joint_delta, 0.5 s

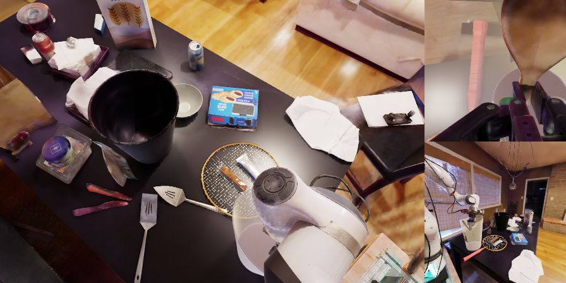R joints -2 -21 12 -150 -2 110 7, 301 35 232, -33 -15 -93, -8 99 -13, 14. Camera 373 244 959, 35 -30 -89, -65 -76 0

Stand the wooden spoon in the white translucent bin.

R500548513501477534522486
